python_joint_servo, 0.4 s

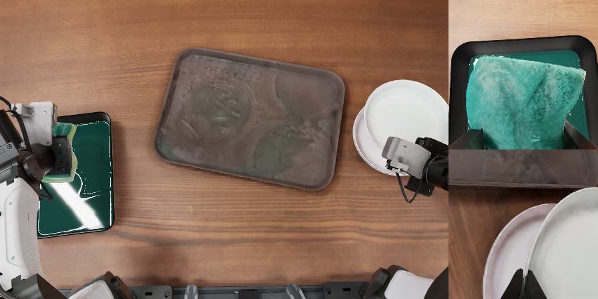R joints -35 83 41 -34 -40 -104, 275 -306 87, 52 43 -74, 85 -37 38, 3. L joints 28 76 47 -30 11 23, 303 372 123, 53 6 -84, 4 -100 -4, 44. Camera 27 29 915, 31 1 -95, -2 -100 -2
right.servo_j([-0.605, 1.445, 0.716, -0.599, -0.705, -1.813])
right.gripper.move(0.003)
left.servo_j([0.484, 1.330, 0.814, -0.515, 0.185, 0.402])
left.gripper.move(0.044)

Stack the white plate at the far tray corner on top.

right.servo_j([-0.606, 1.450, 0.717, -0.599, -0.701, -1.810])
right.gripper.move(0.000)
left.servo_j([0.487, 1.350, 0.816, -0.506, 0.162, 0.386])
left.gripper.move(0.029)
